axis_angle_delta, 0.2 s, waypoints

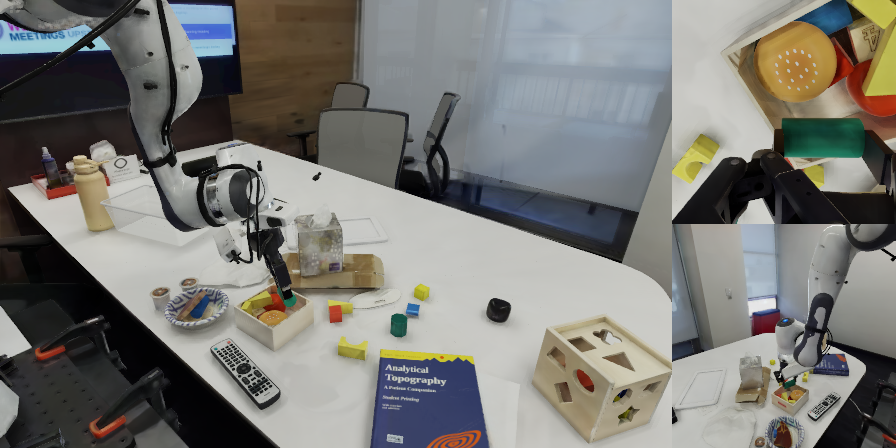R 571 5 99, 12 -20 -97, 47 87 -13, 59. Camera 35 -599 642, 69 58 -43, 64 -77 -1

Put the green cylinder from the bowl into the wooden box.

position: 1.1 -0.2 -0.3; rotation: -0.89 -0.34 0.29 1.4; gripper: 1.9
